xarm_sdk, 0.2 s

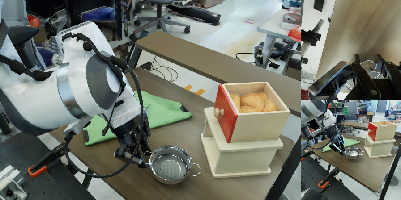R 475 -31 55, 18 -30 -93, 88 48 2, 36. Camera 217 -325 557, 53 56 -63, 73 -69 0
arm.set_servo_cartesian([474.6, -31.5, 54.7, 179.0, 20.8, 118.3])
arm.set_gripper_position(344)

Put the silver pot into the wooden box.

arm.set_servo_cartesian([503.8, -3.7, 50.6, 180.2, 21.8, 128.9])
arm.set_gripper_position(3)
